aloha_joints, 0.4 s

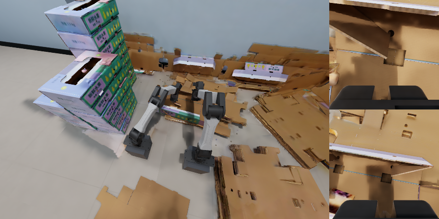R joints 9 123 83 -11 2 4, 500 -144 187, 61 5 -79, 8 -100 -1, 0. L joints -20 159 125 -36 -9 -19, 520 47 68, 37 3 -93, 3 -100 -2, 0. Camera -177 -25 959, 55 13 -83, 24 -97 0
[-0.347, 2.767, 2.183, -0.637, -0.158, -0.337, 0.00, 0.155, 2.152, 1.441, -0.198, 0.041, 0.073, 0.00]

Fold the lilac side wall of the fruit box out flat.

[-0.348, 2.774, 2.176, -0.634, -0.141, -0.336, 0.00, 0.186, 2.512, 1.773, -0.068, 0.112, 0.118, 0.00]
